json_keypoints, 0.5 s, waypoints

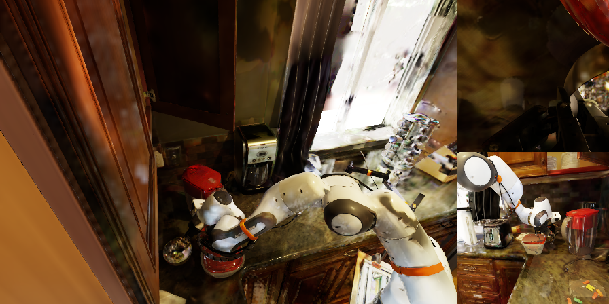R 790 203 56, 48 22 -85, -21 97 14, 7. Camera 303 596 922, 45 -70 -56, -84 -54 0
{"arm": {"points": [732.5, 176.5, 157.9, 793.2, 190.1, 54.4, 787.6, 216.5, 58.2]}}

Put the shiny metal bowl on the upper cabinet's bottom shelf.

{"arm": {"points": [732.3, 177.2, 198.9, 791.5, 194.1, 95.4, 787.6, 213.6, 98.3]}}
